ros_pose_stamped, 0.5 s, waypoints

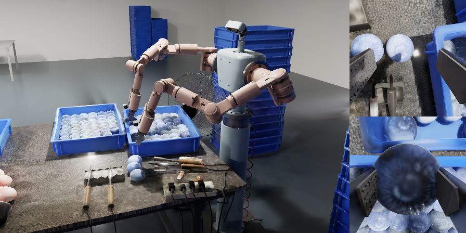R 610 -223 163, 23 -3 -97, -13 -99 -1, 53. L 626 66 164, 29 -28 -92, -31 -93 18, 73. Camera 986 1615 864, -32 -88 -34, -94 34 0
right_pose: {position: {x: 0.6095, y: -0.2226, z: 0.1628}, orientation: {x: 0.991, y: -0.067, z: 0.119, w: 0.005}}
right_gripper: {position: 0.0526}
left_pose: {position: {x: 0.6264, y: 0.0663, z: 0.1641}, orientation: {x: 0.969, y: -0.142, z: 0.165, w: 0.119}}
left_gripper: {position: 0.0727}

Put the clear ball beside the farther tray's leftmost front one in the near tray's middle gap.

right_pose: {position: {x: 0.4293, y: -0.1194, z: 0.1512}, orientation: {x: 0.992, y: -0.084, z: 0.089, w: 0.032}}
right_gripper: {position: 0.0486}
left_pose: {position: {x: 0.6249, y: 0.0666, z: 0.1607}, orientation: {x: 0.969, y: -0.140, z: 0.165, w: 0.117}}
left_gripper: {position: 0.0729}
